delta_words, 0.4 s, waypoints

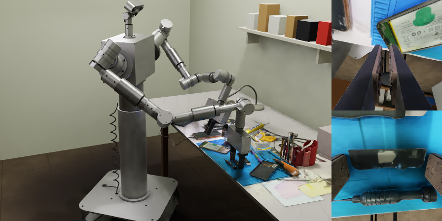R 335 825 1553, -1 100 -1, 27 0 -96, 77. L 220 766 1778, -38 92 -12, 53 11 -84, 6. Base. Camera 839, 0 34 94, 100 0 0

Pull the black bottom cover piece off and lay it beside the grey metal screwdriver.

R left 2 up 40 away 2 tipaway 0 open 1 L right 0 close 1 B500500500
